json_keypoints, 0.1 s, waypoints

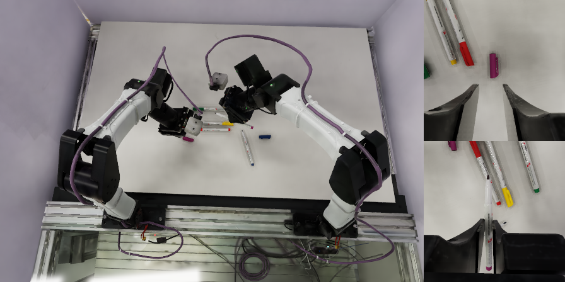R 319 1 118, 8 56 -83, 92 -37 -16, 9. L 284 164 73, -14 -55 -82, -96 27 -1, 33. Camera 3 47 880, 29 2 -96, 4 -100 -1
{"right": {"points": [309.3, -66.1, 216.8, 305.6, 5.9, 119.8, 332.2, -4.7, 115.2]}, "left": {"points": [300.9, 230.2, 171.1, 258.2, 171.0, 72.2, 309.6, 156.7, 72.9]}}

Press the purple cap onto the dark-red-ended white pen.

{"right": {"points": [308.6, -65.2, 218.2, 309.6, 4.3, 119.9, 327.9, -3.2, 116.8]}, "left": {"points": [294.8, 217.7, 126.7, 252.0, 157.8, 28.2, 304.0, 144.3, 28.5]}}
